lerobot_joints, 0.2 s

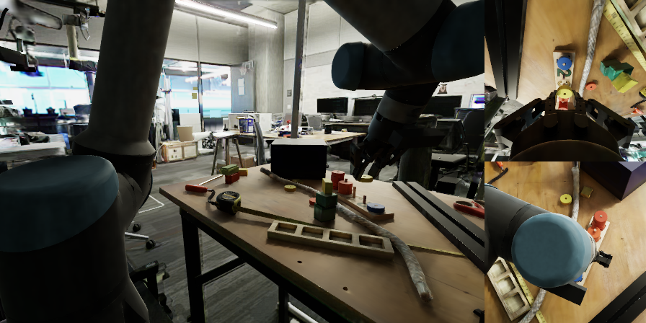R joints -210 -74 108 -123 -62 87, 590 -55 94, 22 41 -88, -89 46 0, 33. Camera -1 -319 250, 61 76 -21, 78 -63 -2
{"j1.pos": -210.1, "j2.pos": -74.0, "j3.pos": 108.0, "j4.pos": -122.8, "j5.pos": -62.3, "j6.pos": 87.1, "grip.pos": 39}

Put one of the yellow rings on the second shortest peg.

{"j1.pos": -210.3, "j2.pos": -73.7, "j3.pos": 107.7, "j4.pos": -122.5, "j5.pos": -62.3, "j6.pos": 86.9, "grip.pos": 0}
